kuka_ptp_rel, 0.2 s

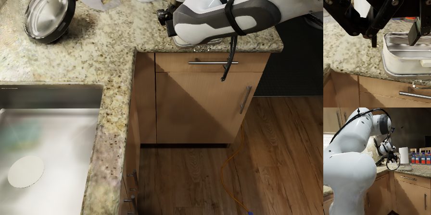R joints 19 40 10 -81 -37 146 43, 762 344 123, 52 -1 -85, 14 -99 10, 56. Camera 2 424 624, 63 -2 -78, -3 -100 0

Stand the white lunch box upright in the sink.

PTP_REL {A1 0.09, A2 1.20, A3 -0.15, A4 1.61, A5 -0.09, A6 -0.11, A7 -0.44}
GRIP(49.6)
